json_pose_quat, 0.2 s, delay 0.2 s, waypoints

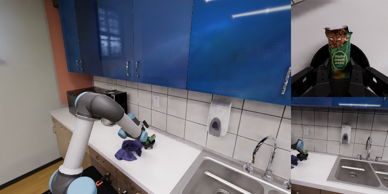R 638 147 66, 48 -30 -82, -53 -85 0, 36. Camera -179 -533 751, 72 64 -27, 66 -75 0
{"arm": {"position": [0.638, 0.147, 0.066], "rotation": [0.081, 0.917, -0.266, 0.285], "gripper": 0.036}}

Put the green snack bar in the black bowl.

{"arm": {"position": [0.638, 0.146, 0.062], "rotation": [0.080, 0.919, -0.261, 0.284], "gripper": 0.000}}
